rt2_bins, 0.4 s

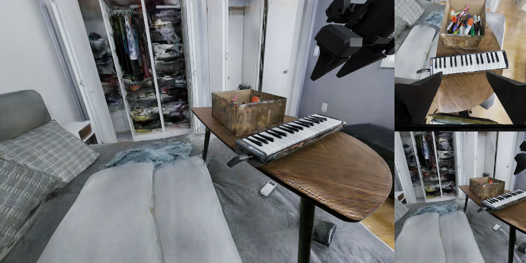R 417 46 207, 54 7 -84, 10 -99 -2, 86. Camera 131 446 258, 87 -27 -41, -31 -95 -4

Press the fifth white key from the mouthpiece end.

0 145 165 63 121 177 144 0
